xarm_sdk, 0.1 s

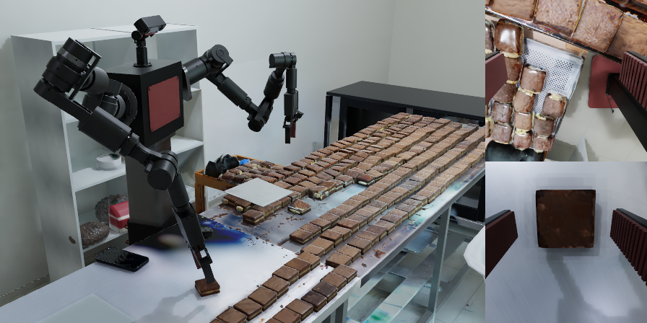R 409 -529 55, 19 18 -97, 69 -72 0, 74. L 380 467 141, 2 -1 -100, 3 -100 1, 86. Camera 940 -1674 846, -32 88 -34, 94 34 0
right.set_servo_cartesian([409.3, -529.2, 54.8, -179.8, -15.1, 43.7])
right.set_gripper_position(732)
left.set_servo_cartesian([379.8, 466.9, 141.4, 179.4, -1.0, 1.6])
left.set_gripper_position(850)

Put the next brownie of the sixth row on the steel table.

right.set_servo_cartesian([414.2, -526.8, 55.2, -180.0, -15.1, 44.2])
right.set_gripper_position(735)
